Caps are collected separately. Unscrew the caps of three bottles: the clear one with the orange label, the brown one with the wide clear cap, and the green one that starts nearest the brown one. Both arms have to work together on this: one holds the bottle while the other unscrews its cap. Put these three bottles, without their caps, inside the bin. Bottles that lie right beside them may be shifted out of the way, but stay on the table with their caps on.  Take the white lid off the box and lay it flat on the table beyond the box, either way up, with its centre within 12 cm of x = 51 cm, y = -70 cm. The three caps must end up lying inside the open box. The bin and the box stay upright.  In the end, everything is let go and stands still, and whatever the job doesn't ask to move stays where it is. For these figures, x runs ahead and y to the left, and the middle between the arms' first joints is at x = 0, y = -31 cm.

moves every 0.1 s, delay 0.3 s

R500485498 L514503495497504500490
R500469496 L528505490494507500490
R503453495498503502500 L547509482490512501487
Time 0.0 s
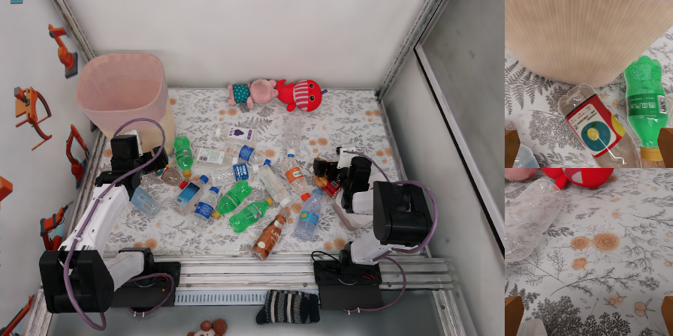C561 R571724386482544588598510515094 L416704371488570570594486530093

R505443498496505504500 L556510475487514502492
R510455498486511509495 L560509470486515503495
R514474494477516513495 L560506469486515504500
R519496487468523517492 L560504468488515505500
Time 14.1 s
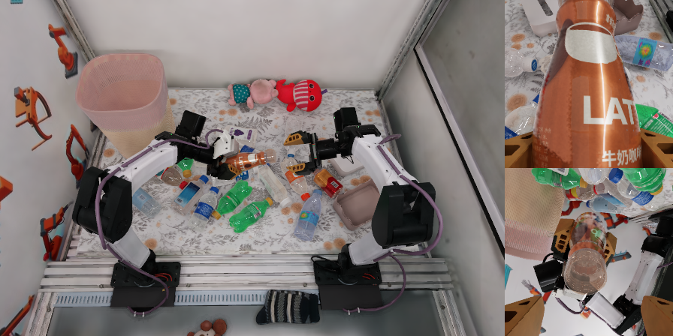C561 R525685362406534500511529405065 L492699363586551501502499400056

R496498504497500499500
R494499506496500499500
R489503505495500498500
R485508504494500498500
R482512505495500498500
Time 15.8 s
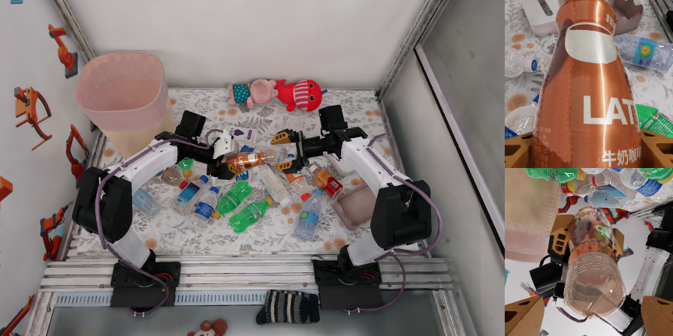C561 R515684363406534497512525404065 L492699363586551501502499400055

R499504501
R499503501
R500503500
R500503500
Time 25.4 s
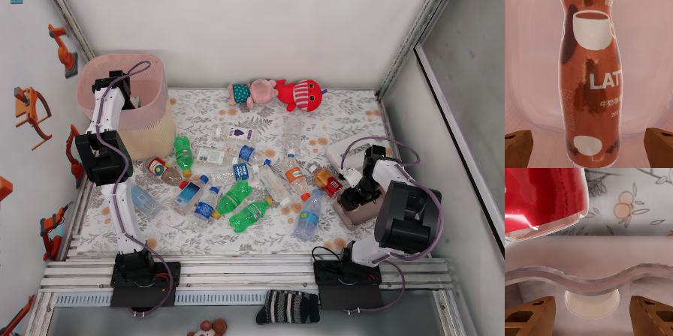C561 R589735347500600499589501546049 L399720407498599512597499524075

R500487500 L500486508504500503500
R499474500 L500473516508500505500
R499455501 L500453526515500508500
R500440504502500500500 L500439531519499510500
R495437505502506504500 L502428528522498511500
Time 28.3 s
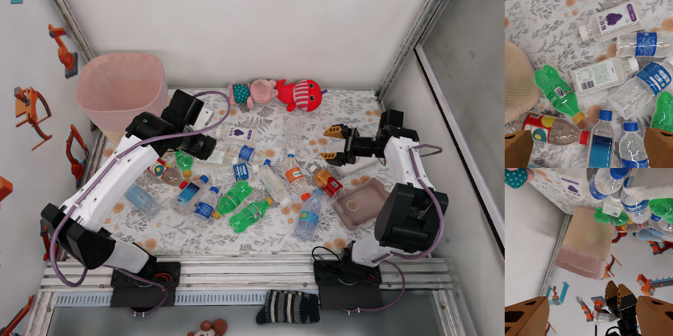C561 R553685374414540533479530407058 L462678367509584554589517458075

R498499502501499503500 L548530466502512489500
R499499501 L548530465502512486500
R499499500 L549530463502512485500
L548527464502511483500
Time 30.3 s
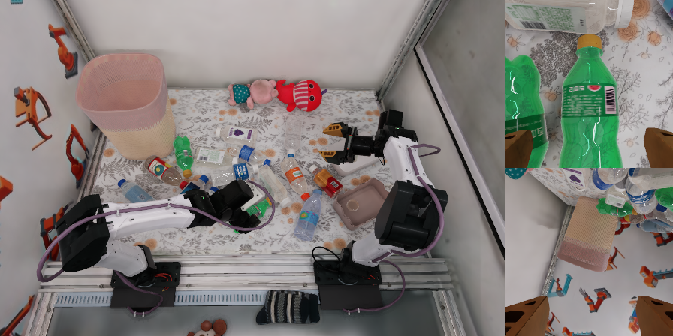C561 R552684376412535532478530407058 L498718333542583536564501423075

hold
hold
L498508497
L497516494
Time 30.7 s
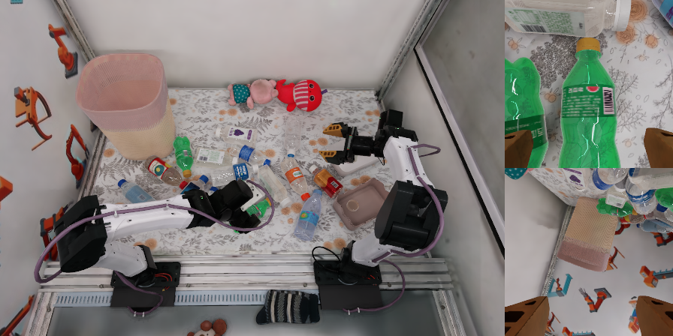C561 R552684376412535532478530407058 L498717333543583537564501423075

L497528492
L499533493
L502533498501500498495
L504534501501499498495
L505529503501499499491
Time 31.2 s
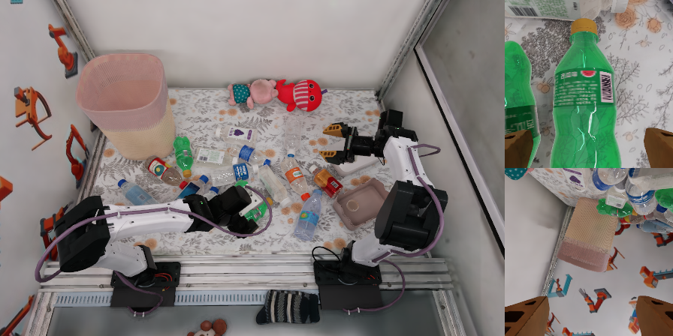C561 R552685376412535532478530407058 L496723330542583535563501422075

L506523504501499499494
L507513504
L505509503
L503507502
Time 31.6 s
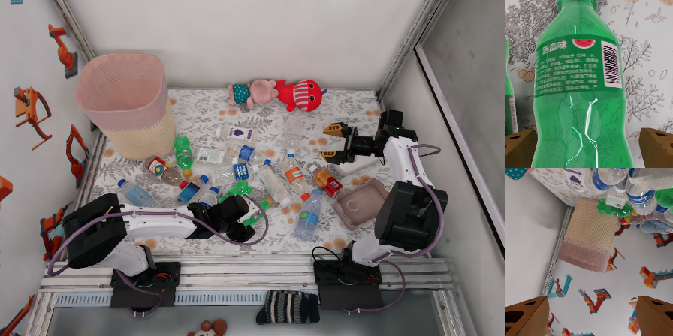C561 R552684376412535533478530407058 L496732329543583535563501422067

L500508500
L499509500
L498509499
L498508499
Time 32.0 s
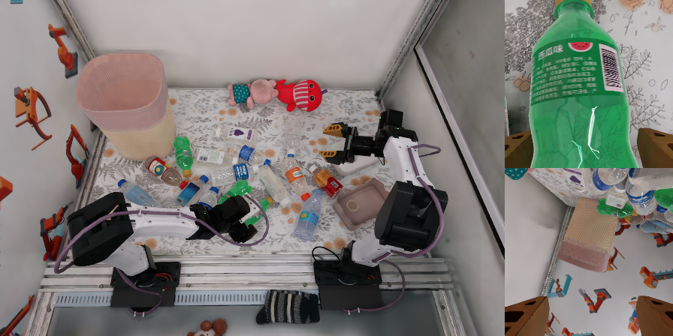C561 R552684376412535533478530407058 L498733330545581537563500422066

L498504500
L499502501
hold
hold
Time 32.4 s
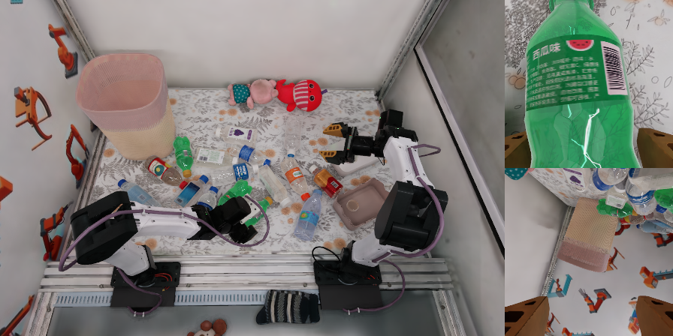C561 R552684376412535533478530407058 L497735329544583536563500422066

hold
hold
hold
L499500501500500500495
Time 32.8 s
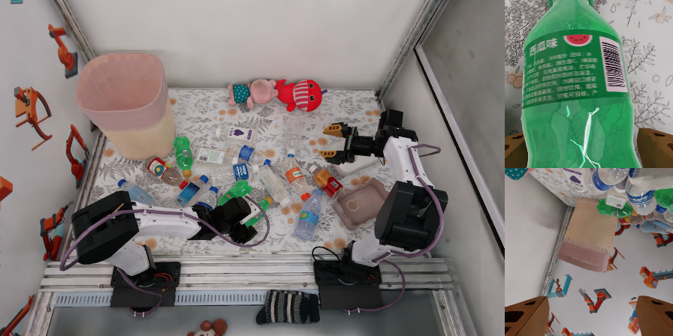C561 R552684376412535533478530407058 L497735329543583536563500422066

L499500501500500500495
L499500501500500500494
L499500501500500500494
L500500501500500500495
L500500500500500500494
L500500500500500500495
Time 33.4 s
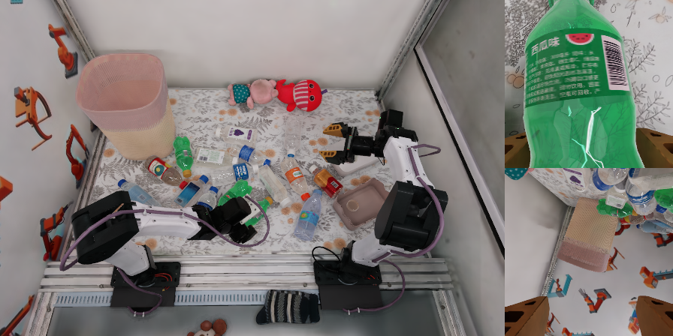C561 R552684376412535533478530407058 L497735329543583536563500422061

L500500500500500500495
L500487500500500500507
L500475500
L500457500
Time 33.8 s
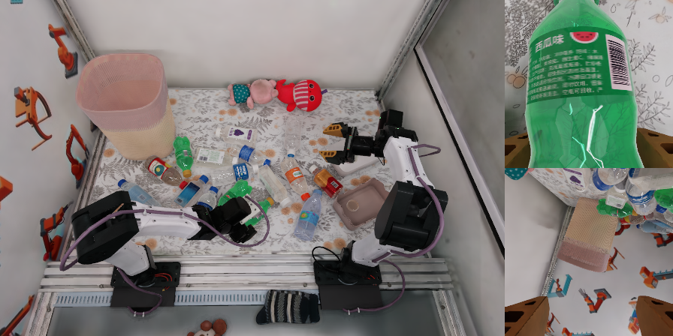C561 R552684376412535533478530407058 L497735329543583536563500422059

L502439501
L502430506501503497500
L497433509501505497500
R488500496500496500500 L491448517501514496500
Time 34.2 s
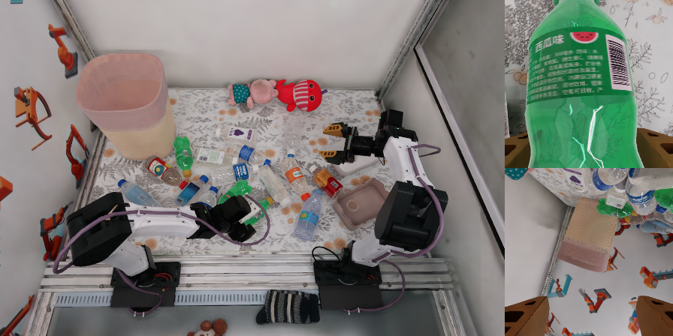C561 R552684376412535533478530407058 L498728329544583535563500422059

R477500492500491500500 L489458525502522494500
R462500486500486500500 L492466535504534489500
R454500482501483500500 L498466539506543483500
R451500478501482500500 L506465540508550479500
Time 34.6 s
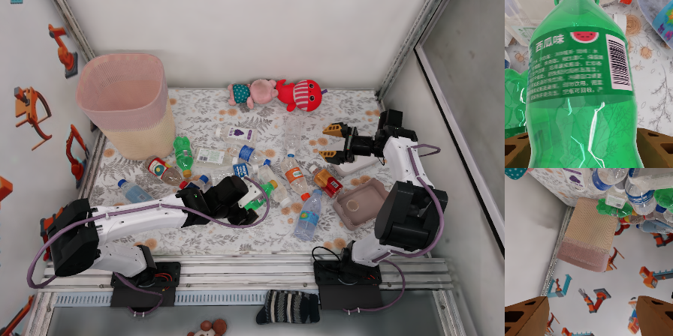C561 R550684375411535530480530407058 L496711338549579536560499420059

R452500476501482500500 L511468537510553477500
R458500477501484500500 L514470526509551477500
R464500479501486500500 L512470517508546478500
R478500487501491500500 L511473500506534482500
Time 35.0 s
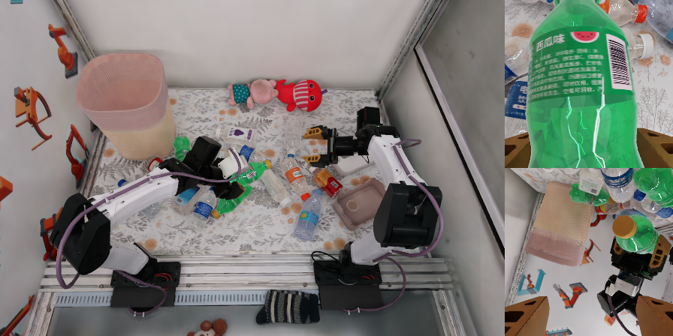C561 R534684368407535512499530405058 L491707358567571522534497406059

R490500494500496500500 L509477487503524487500
R498500499 L506482480500515491500
L505484484498510493500
L505484489498508494500
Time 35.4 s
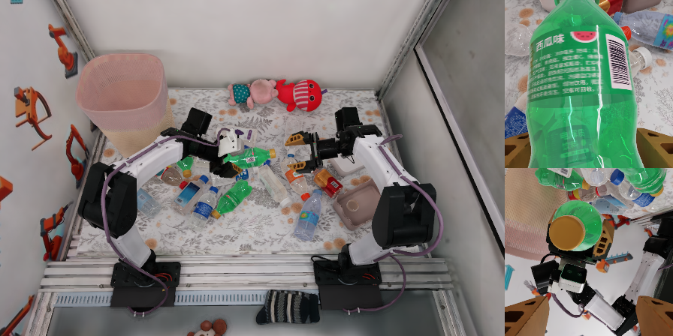C561 R525684363406535501511530405058 L491703366580560504504502400059

L505485490498506494500
L504487492498505495500
L502493493497503497500
L501496496498502498500
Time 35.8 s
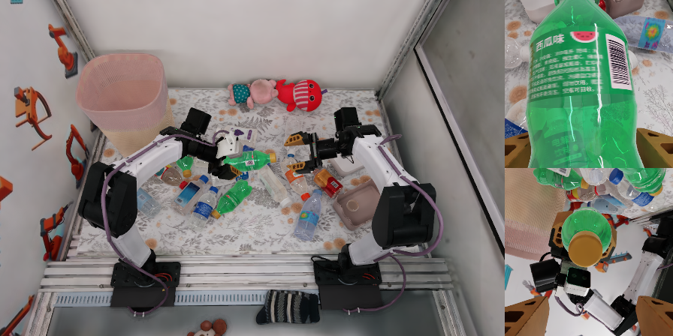C561 R525684363406535501511530405058 L492701364582558499497503400059

L501497498
hold
hold
hold
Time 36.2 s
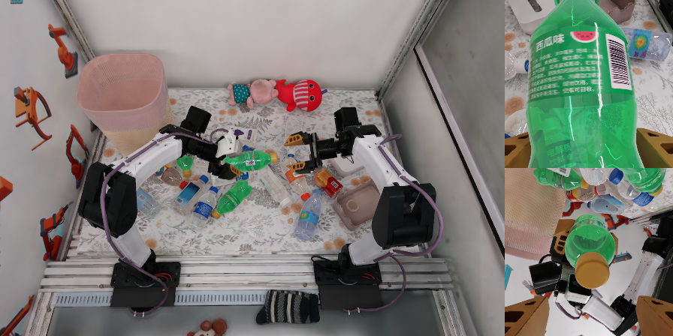C561 R525684363406535501511530405058 L493699362583555495494501400059

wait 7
R499500501 L500501501500499501490
R498501501501500500500
R495502501
R492504500501500500500 L499501502
R488507499 L499501502
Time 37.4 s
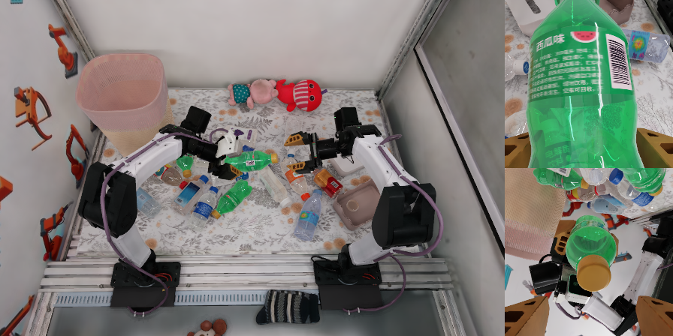C561 R525684363406535501511530405058 L493699362584555495494501400058

R485508498
R484506500
R484504502
R486503503
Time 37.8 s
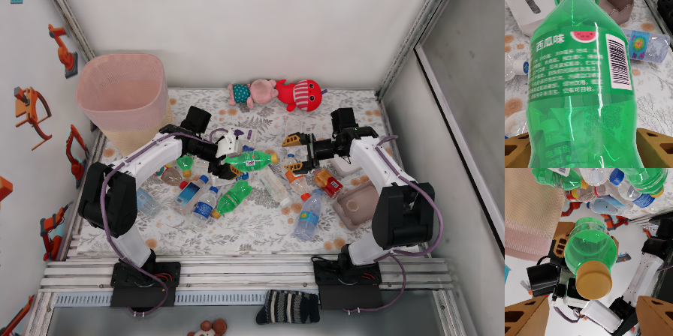C561 R523686363406535500512531405058 L493699362583555495494501400058

R488503503
R492501502
R496499502
R498499501
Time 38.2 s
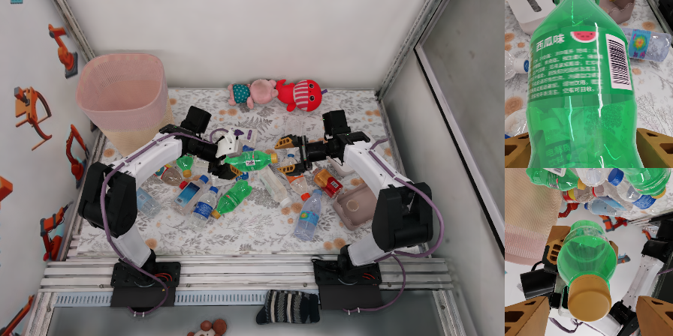C561 R518688362406535499512530405058 L493699362583555496494501400058

hold
hold
hold
hold
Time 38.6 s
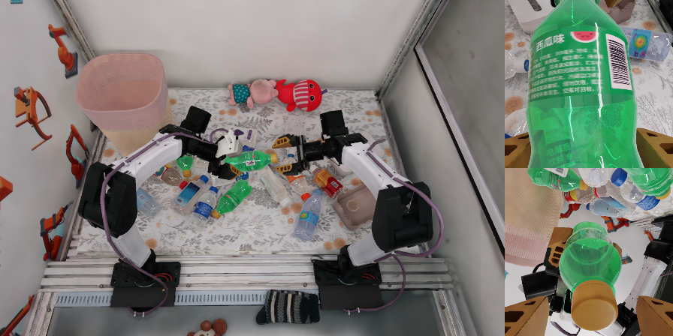C561 R517688363406535500511530405058 L493699362583556496494501400058

hold
hold
hold
hold
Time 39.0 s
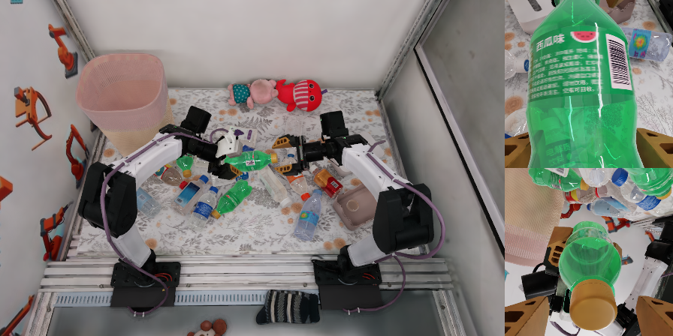C561 R516688363406535501511531405058 L493699362583556496494501400058

R501500500500500501481
R501501501500500501481
R501501501500500501465
R501499501500500501475
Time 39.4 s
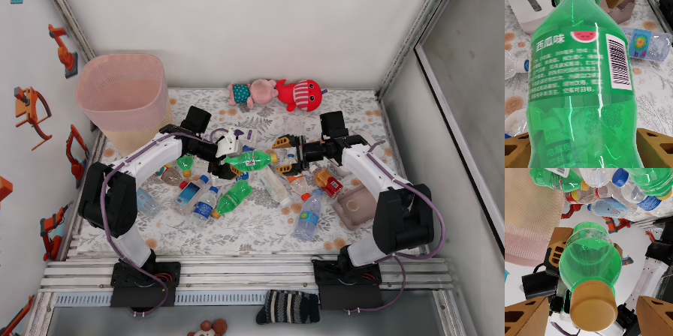C561 R516688363406535501511531406051 L493699362583556496494501400058

R501499501500500500487
R501499501500500500488
R501499501500500500488
R501499501500500500488
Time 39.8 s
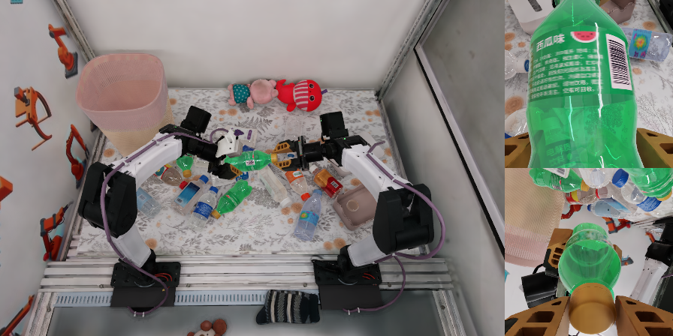C561 R516689363406535501511531406028 L493699362583556496494501400058

R501499501513495500490
R501499500527490500490
R500499500547483499490
R500499500563477498490
R500499500573473498490
R500499499579471498490
R500499499584469498490
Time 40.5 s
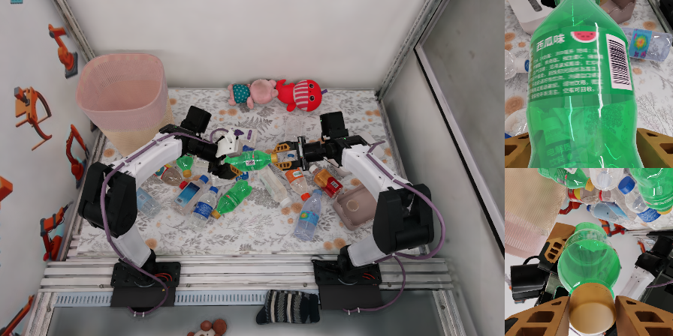C561 R516689363406535501521558421028 L493699362583556496494501400058

R500499499586468497490
R502498499588467497490
R503497499589467497490
R505496499589467497490
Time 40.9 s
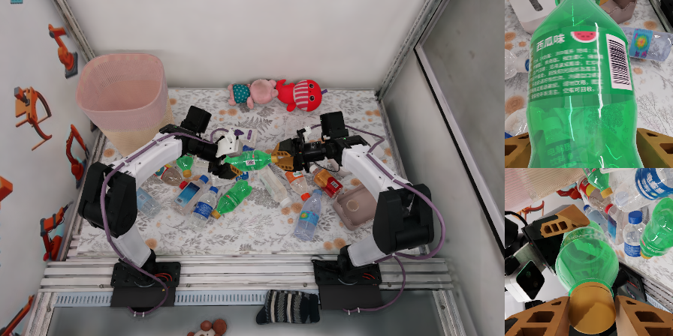C561 R517689363406535502534592482028 L493699363583556496495501400058

R507495498589467497490
R509494498589466497490
R511492498589466498490 L501498499
R515489499579470498490 L501498499
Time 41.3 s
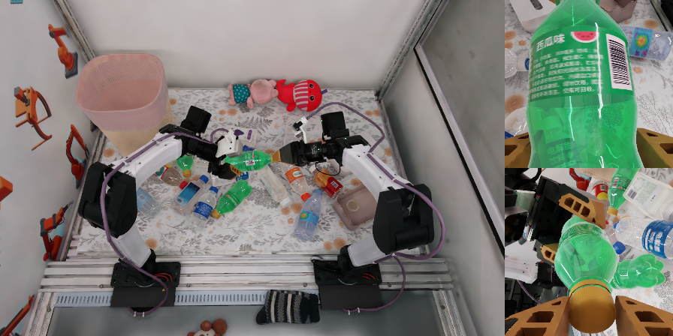C561 R518689363407536502530575559028 L493700363583556496495501400058

R518488499568474499490
R514489498548481500490
R508490498530487501490
R502493497515492502490
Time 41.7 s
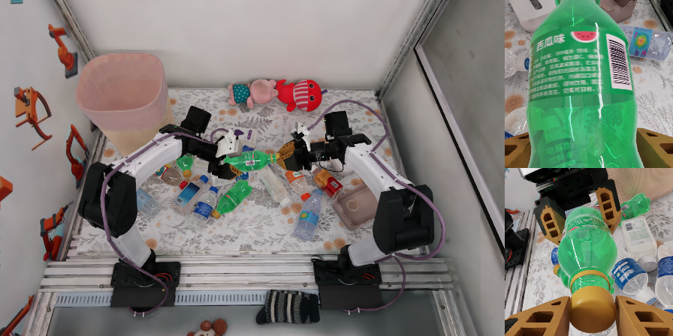C561 R521688364407537503509517598028 L493699362583556496495501400058

R501493498507495503490
R501492499503497503490
R501492499501498503490
R501494500500498503490
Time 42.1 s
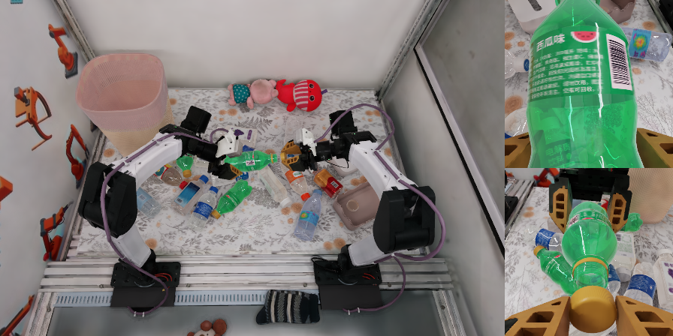C561 R523688363407537503500492600028 L493699362583556496495500400058

R500497501
hold
R500503501
R500503501
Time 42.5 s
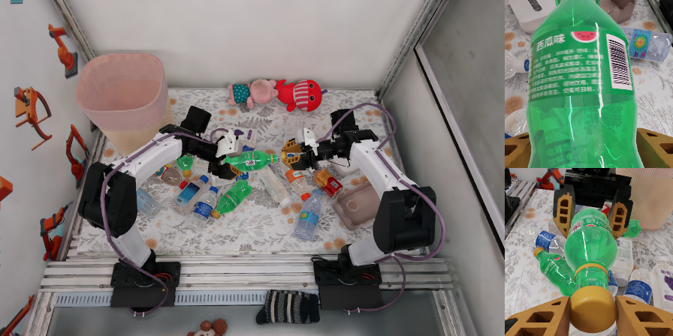C561 R523685363406535502498489599028 L493699362583556496495501400058

R500502501
hold
hold
hold
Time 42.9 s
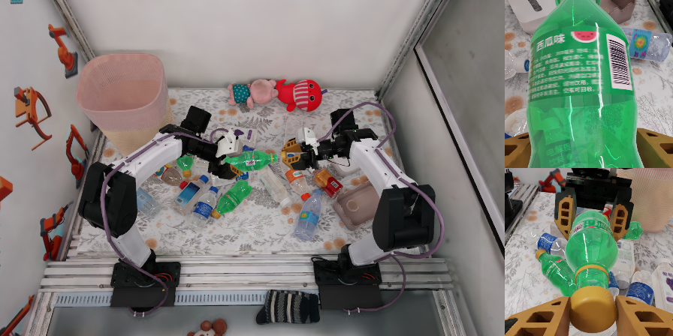C561 R523685363406534501497490599028 L493699362583556496495501400058

R511501503498503496507 L493490509499493503507
R523501505496506493500 L486480518498485506500
R537506508492512487500 L475465530497474510500
R546514507488515481500 L464456537496465514500
R552525505483519474500 L454450540495457515500
R557531504479522470500 L449450540493452515500
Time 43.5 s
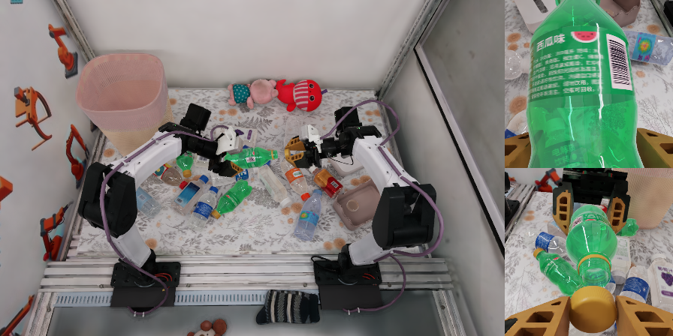C561 R527684365407535504501492600029 L493696365583556500500500400058

R562536500476525467500 L444454537492448513500
R567537497474527467500 L441457536492446511500
R571537491473529467500 L436457534493446507500
R574536487472530467500 L433455533496446505500
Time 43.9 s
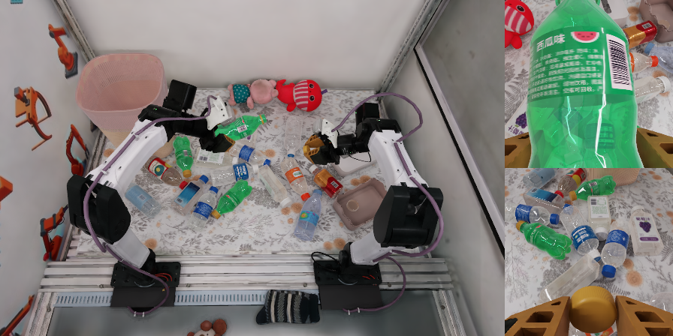C561 R542687370418554517520501598029 L483678379573563529535502406058

R576535480472531467500 L429454532499447502500
R578534476473531467500 L428457531500449500500
R579533469473531466500 L425465531500454498500
R579532465473531466500 L424471532501457498500
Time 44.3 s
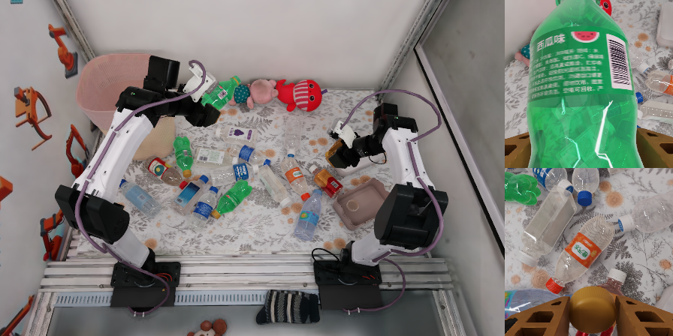C561 R565697369446581521552512585029 L467657391548564560577502436058

R572535463475528469500 L420483532499461499500
R565539462477526472500 L419489530499465499500
R550548466481520478500 L416503527496468500500
R539553474485515481500 L415514524494469501500
